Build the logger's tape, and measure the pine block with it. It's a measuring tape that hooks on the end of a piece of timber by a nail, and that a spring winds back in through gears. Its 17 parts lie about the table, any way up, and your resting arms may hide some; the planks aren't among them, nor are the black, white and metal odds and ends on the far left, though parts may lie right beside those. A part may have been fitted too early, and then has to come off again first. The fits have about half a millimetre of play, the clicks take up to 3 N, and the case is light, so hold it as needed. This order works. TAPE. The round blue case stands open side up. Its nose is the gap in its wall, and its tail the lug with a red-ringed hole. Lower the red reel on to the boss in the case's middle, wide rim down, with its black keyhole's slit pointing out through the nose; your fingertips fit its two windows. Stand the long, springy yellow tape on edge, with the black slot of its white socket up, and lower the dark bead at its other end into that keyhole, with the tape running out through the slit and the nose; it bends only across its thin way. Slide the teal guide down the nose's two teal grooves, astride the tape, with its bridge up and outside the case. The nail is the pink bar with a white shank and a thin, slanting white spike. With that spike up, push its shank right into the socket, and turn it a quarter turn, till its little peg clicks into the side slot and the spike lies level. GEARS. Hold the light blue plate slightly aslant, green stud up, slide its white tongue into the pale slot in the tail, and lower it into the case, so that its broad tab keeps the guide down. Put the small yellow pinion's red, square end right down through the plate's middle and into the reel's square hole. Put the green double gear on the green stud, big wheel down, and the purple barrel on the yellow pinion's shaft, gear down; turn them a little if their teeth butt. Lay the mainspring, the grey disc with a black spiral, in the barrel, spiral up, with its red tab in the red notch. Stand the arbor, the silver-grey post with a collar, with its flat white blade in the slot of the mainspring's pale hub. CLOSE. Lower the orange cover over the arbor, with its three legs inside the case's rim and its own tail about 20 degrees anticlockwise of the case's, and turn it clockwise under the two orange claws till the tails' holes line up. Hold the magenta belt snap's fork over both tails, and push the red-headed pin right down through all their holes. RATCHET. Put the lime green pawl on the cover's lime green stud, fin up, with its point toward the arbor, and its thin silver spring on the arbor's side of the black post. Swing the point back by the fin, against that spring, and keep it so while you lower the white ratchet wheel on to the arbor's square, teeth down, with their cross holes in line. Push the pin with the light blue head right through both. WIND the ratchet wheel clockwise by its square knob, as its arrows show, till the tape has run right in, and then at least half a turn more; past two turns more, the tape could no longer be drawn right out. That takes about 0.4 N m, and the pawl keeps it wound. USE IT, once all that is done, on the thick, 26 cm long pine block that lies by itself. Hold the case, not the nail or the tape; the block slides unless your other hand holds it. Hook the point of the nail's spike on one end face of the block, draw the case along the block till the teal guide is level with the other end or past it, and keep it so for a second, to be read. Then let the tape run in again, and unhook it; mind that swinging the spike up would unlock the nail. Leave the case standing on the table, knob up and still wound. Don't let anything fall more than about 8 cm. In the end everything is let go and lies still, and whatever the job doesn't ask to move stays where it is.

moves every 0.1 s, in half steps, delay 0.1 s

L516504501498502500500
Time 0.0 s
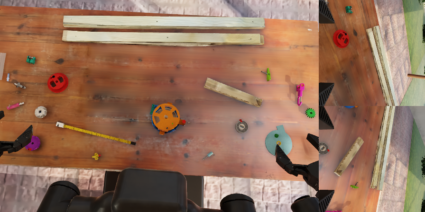C577 R607721275473558577595502532108e583734179 L383723292533558575591502458108e389727182

L532508501496506502500
L565514504494512505461
L591520504492516505461
L615526504491524507466
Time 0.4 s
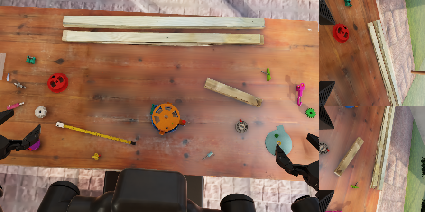C577 R607721275473558577595502532108e583734179 L392725292536561571588502453096e388727183

L623528507489528509481
L629530507489534509495
L631530505489540509500
L629530505489544511500e435466578
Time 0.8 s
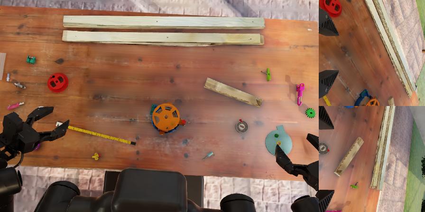C577 R607721275473558577595502532108e583734179 L416731294545568557576503436070e382725191

L627530505491546511500e432460600
L621532505491548513500
L623534505491554513500
L617532506493560515500
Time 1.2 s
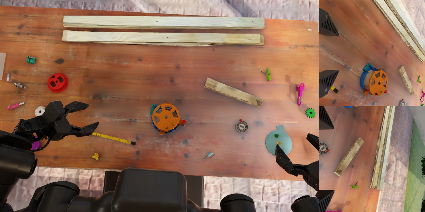C577 R607721275473558577595502532108e583734179 L443738295555576535550504413070e369716212

L611532504495564514500e459370652
L597532506497564514500e503426648
L591536508497568516500e547496646
L603536507500578518500e580526660
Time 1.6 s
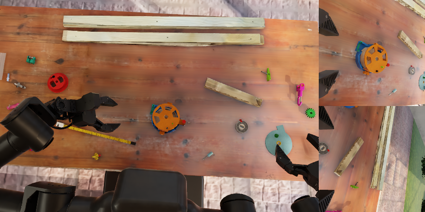C577 R607721275473558577595502532108e583734179 L462743296558580511513504401070e366703239

L611538504502588520500e603528668
L609540505504592524500e616518660
L597540506504588524500e621506640
L579530507503570516500
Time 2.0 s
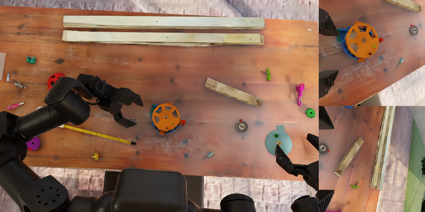C577 R607721275473558577595502532108e583734179 L482749297547586482458504409070e383708265

L565524514505562512500
L561524511507564509500
L557524513507562507500
L551520514507556507500e595466550
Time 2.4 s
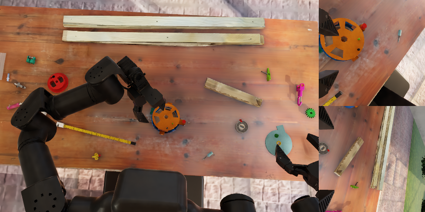C577 R607721275473558577595502532108e583734179 L496754298527590467419502441070e405707282

L545518512506550505500e590460542
L529512512506536505500
L517510507502522504500
L506504505502510502500
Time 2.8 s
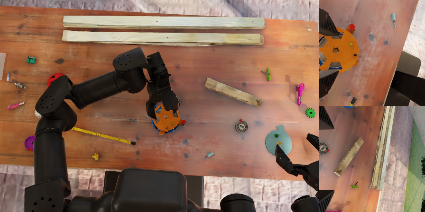C577 R607721275473558577595502532108e583734179 L504757300513592464405501470070e422702289

L502502504e503482506
Le499482506
L496500504
hold
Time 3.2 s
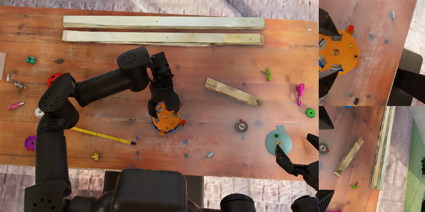C577 R607721275473558577595502532108e583734179 L505757300511593464404501473070e424700290

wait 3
Le497470508
Le495442514
L494502505e497428516
L494502503e503424514
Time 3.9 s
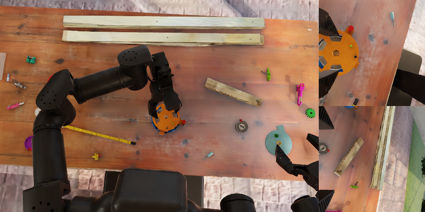C577 R607721275473558577595502532108e583734179 L505757300512593464404502473070e424694292

L496500502e507418511
L498500504e511416509
L495500506
L493500507
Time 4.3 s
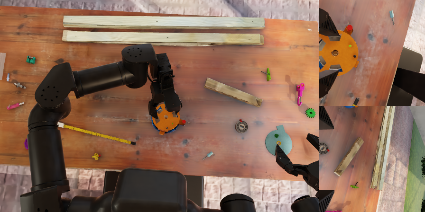C577 R607721275473558577595502532108e583734179 L505757300510593465403501475070e425683294

hold
hold
hold
hold
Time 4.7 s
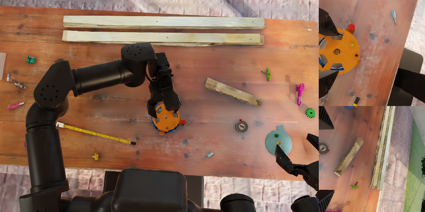C577 R607721275473558577595502532108e583734179 L505757300511593465404501473070e425680294

hold
hold
hold
hold
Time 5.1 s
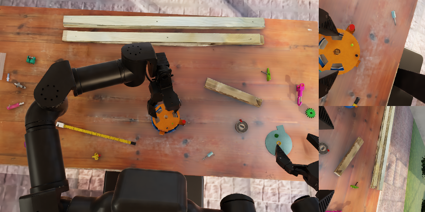C577 R607721275473558577595502532108e583734179 L505757300511593465404501473070e425679294

hold
R484510503496496500460
R468518507494490501460
R437536514488480501460
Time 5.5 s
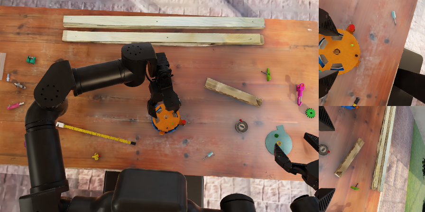C577 R605722275471559575594502534095e584733179 L505757300511593465404501473070e425679294

R413550518482472500460e526470476
R393562519482466502465e530468477
R387570518482464502475
R379572521486462503487
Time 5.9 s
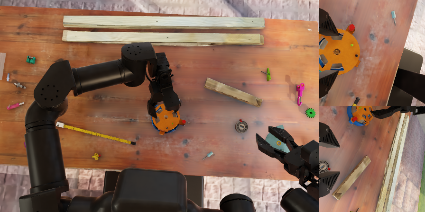C577 R587732280458566562586507551044e587730176 L505757300511593464404501473070e425679294

R377568521490460503495
R379568521496460502500
R379570521500462502500
R381572518504462502500
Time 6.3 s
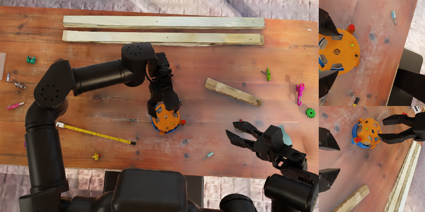C577 R563746285443568545569510572036e590729179 L505757300511593464404501473070e425679294

R379570519508462501500
R391566518510466499500
R401558515512468499500
R430542508508478499500
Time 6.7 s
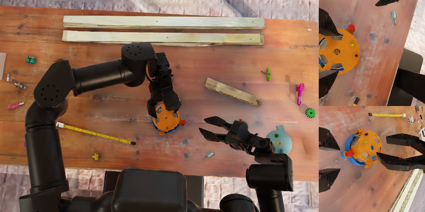C577 R540759290433566535548503588036e592730182 L505757300511593464404501473070e425679294

R454528504504486500500
R478512504502492500500
R494504503
hold
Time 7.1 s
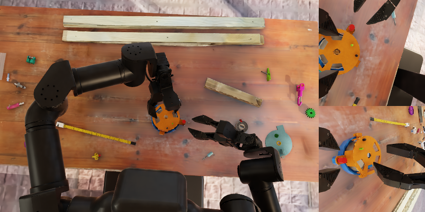C577 R532764291430565530540500592036e593731186 L505757300511593464404501473070e425679294

hold
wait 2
R490506503 L504510498500498500500
R482512506 L508520495
R477518510 L507532489498498500500
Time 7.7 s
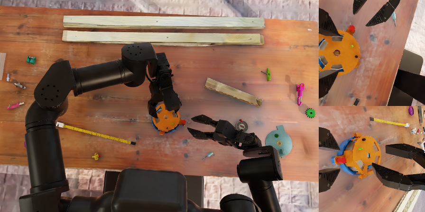C577 R531764292430565530540500592036e593731187 L506758300512593465404501472070e425679294

R473524512 L507540485
R477520510 L503536488
R483516508 L501528490
R491510507 L499518494
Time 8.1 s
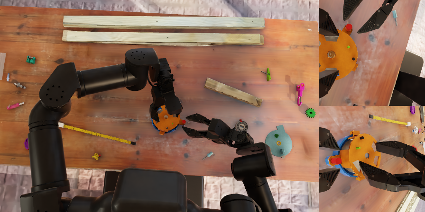C577 R526768293430565530539500592036e592733189 L507764298512593464404501471070e426682294

R494506505 L500512496
R498504504502502500464 L500506498500498502460
R500502502502502500464 L498504498500498502460
R500502500500502500475 L498502498500500500460e496510498
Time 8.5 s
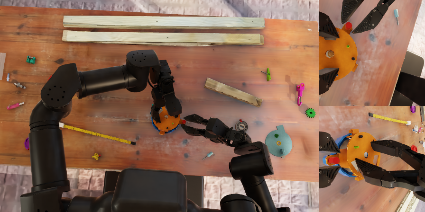C577 R525769294430565531540500592019e592733190 L507766297511593464404501471058e427683294

R500502498500500500486 L502502500500500498460e496512498
R500502498500500500486 L502502500500500498460
R500502498500500500486 L502502500500500500460
hold
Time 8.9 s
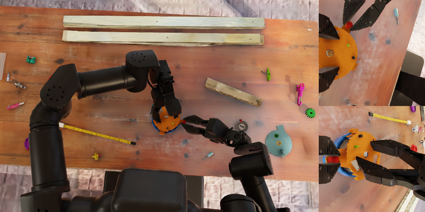C577 R525769295430565531540499592014e591733190 L507766297512593464404501471056e426684294

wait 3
R500496500
R500490500
R500482500
R498474500
R498466500
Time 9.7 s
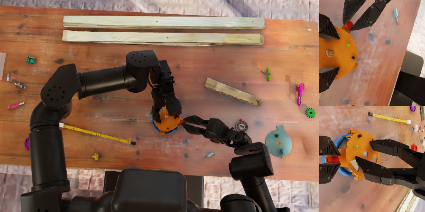C577 R526768294431565531541500591014e592733190 L507766297512592464404501471056e426684294

R498460502
R498460502
R496462502
R496476502
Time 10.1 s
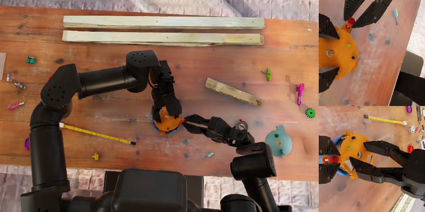C577 R526762294430565531541500591014e592733192 L507766297512592464404501471056e426684294

R500488504
R502494504
R502494504
R500494504
R500494504
R500496504
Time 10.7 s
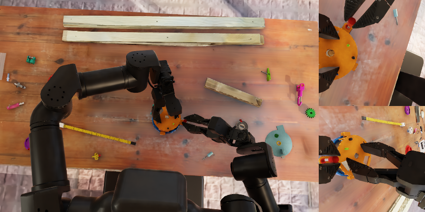C577 R525760294430565531540500592014e593733192 L507766297512592464404501471056e426684294

hold
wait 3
L500500500500498500490
hold
L500500500500496500490
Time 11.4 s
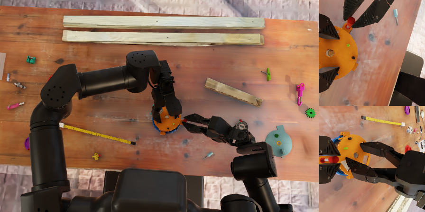C577 R525760294430565531540500592014e593733193 L507766297512592464404501471056e426684294

hold
L500500502500496500490
L498500502
hold
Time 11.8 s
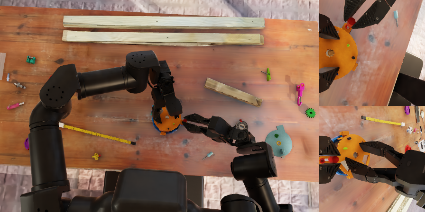C577 R525760294430565531540499592014e593733193 L507766297513592464405501469056e426684294

L498498502500496500490
hold
Le492510499
L498500502500496500490e492510499
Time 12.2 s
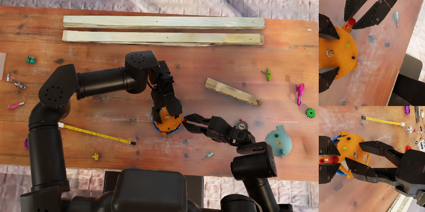C577 R525760294430565531540499592014e593733193 L507766297513592464406501467056e425684293

L500500500500492500490
L500498500500492500490
L500498500500488500490
L500500500500484500490
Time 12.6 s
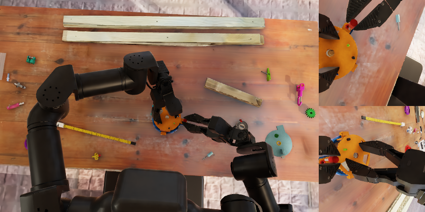C577 R525760294430565531540499592014e593733193 L508766297516592465408501461056e423685293

L500500500500484500490
L498498500500484500490
L498498500500484500490
L498498500500486500490
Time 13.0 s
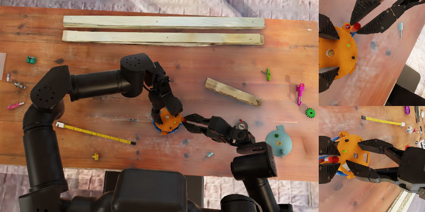C577 R525760294430565531540499592014e593733193 L508766297520592467413501452056e420684293

L500498498500486500490
L500498500500484500490
L500498500500486500490
L500498498500488500490
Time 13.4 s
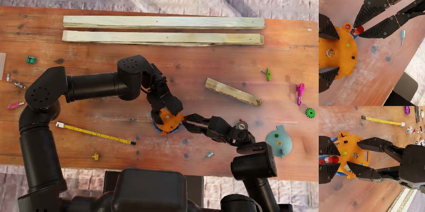C577 R525760294430565531540499592014e593733193 L508766297523592469418501442056e417684292

R512490497 L500498498500492500490
R526480494
R551486491495500488490
R574496492490498475490
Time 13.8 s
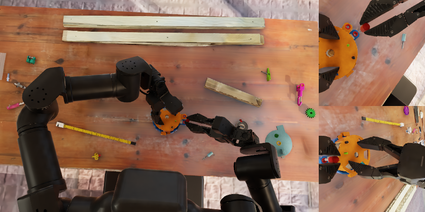C577 R529758293431566530540500592014e595731194 L508766297524592470421501439056e416684292

R562508503486490457490
R543518514483482443490
R527518516487470441490
R530518517489464443490
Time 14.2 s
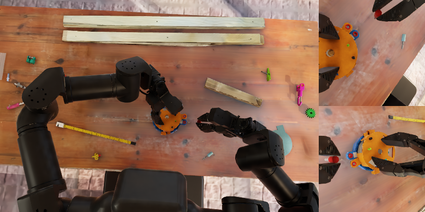C577 R540761294454587516531499595014e609719213 L508766297524592471421501438056e416684292

R531518515493460446490
R534518517499454446490e502424612
R532518517503448448490
R527518514506444451490
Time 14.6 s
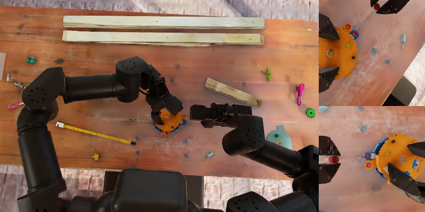C577 R546764296486599504501496600014e614704238 L508766297525592471421501438056e416684292

R523516510508446459490
R519516508509446463490
R519518506509444465490
R517518507511444469490e506476505
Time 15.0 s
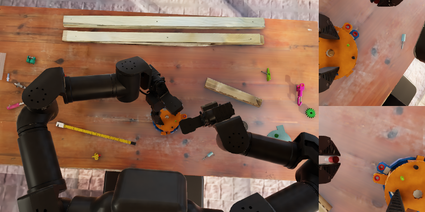C577 R550767299513598512460494591014e613697245 L508766297524592471421501439056e416684292

R520518504514444471490e513474493
R521514506518442472490
R516516505518442476490
R516518503518442480490
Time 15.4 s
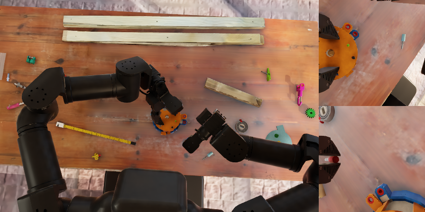C577 R553770302524591533424496565014e616693243 L508766297524592471421501439056e416684292

R516516501519446482490
R516516499517452484490
R510526495507474491490
R507534493
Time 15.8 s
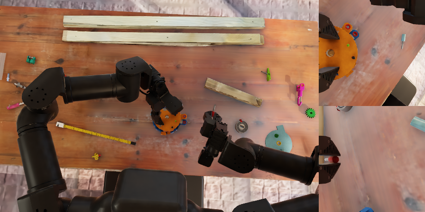C577 R555773303518583553406499533014e620689234 L508766297524592471421501439056e416684292

R502524496
R500510496
hold
hold
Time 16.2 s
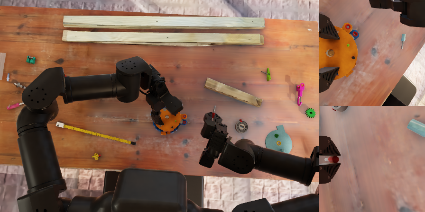C577 R556776303518583553405500532014e620690234 L508766297524592471421501439056e416684292

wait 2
R500506498 L500494500
R500510498 L500488500500496500490
R500512498 L500480502
R500514500 L502474502
R500512500 L502474502
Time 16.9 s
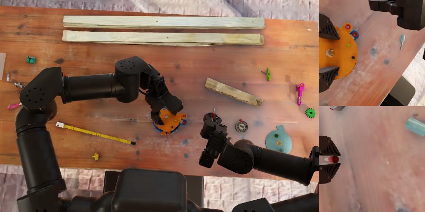C577 R556778303518583553405500532014e620691234 L508764297525592471422501437056e415683292

R500510498 L500478500
R498506498 L500486500
L502494502
hold
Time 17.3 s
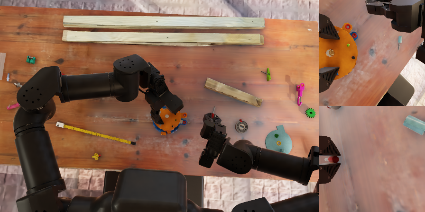C577 R556779303518583553405500532014e619691235 L508760297525592471422501437056e414681292

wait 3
R500502500500500500516
R500502500500500500516
R500500498500500500514
R502500498500500500506
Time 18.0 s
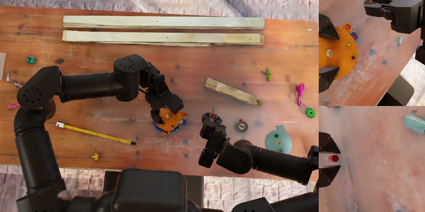C577 R555779303518583553405500532025e619692235 L508760297525592471422501437056e415681292

hold
hold
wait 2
R500484498 L499490508500498500490
R498468496 L497480516500494500490
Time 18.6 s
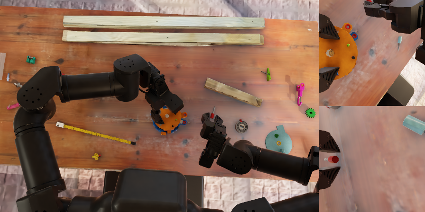C577 R556779302518583552405500532028e619691235 L508760298525592471422501437056e414681292

R498448496492514505531 L492480551500482500490
R500438496483530510531 L487484579500470500490
R500442504477540518522 L483492606500460502490
R501456506474548522508 L484496616500456500490
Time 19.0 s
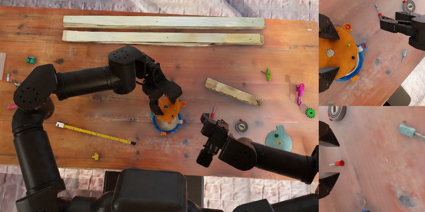C577 R556772298521590539411500546055e620688235 L506756309529592474433500426056e414680292

R505460510474550524500 L483502622500454500490
R503462510476550526500 L480506620500456500490
R507462509478552528500 L484522610500460500490
R507464507481552532500 L484538598500462500490
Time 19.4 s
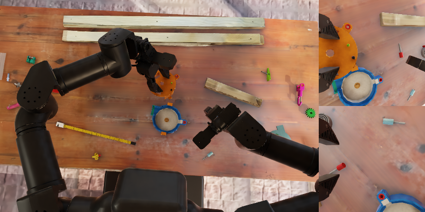C577 R557765297512599511434500575059e620685237 L503756334535592485459501409056e416681292

R509464509485552533500 L491560555498478502490
R511466507487552533500 L496572518498492500490
R510466505489552535500 L498564500
R510468503489552537500 L494548499
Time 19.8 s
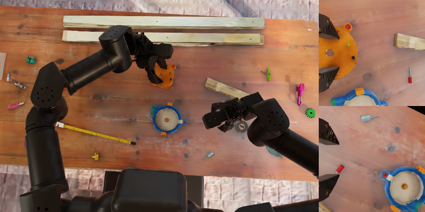C577 R557759296487599497468499595059e622681231 L502767344537592489472500404056e421687293

R512470503493548535500 L498524500
R514474505497544530500 L498512500
R510482503500530520500 L498506500
R508488503501520512500 L498506498
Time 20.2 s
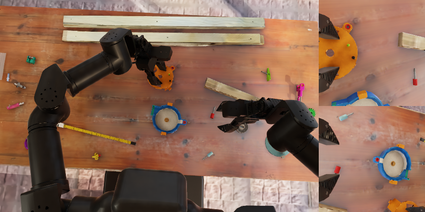C577 R559754296462593500500500600059e625676220 L501771344537592489472500404056e422689293

R502492502501508506500 L498506498
R502494502 L498506500
R498496502 L498504500
R500496504
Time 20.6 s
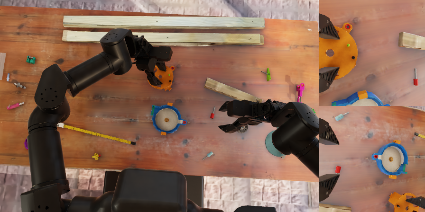C577 R559754295459591502506501600059e625675217 L501771344537592489472500404056e422689292

R500496504
R500496504
R500498504
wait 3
L500500500500500500514
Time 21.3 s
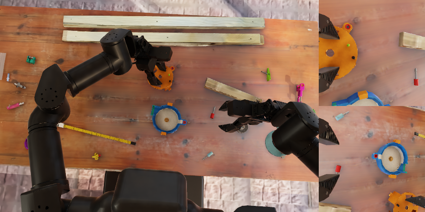C577 R559753296459591503506500600059e625675217 L501771344537592489472500404056e422689292

L500500500500500500511
L500500500500500500510
hold
hold
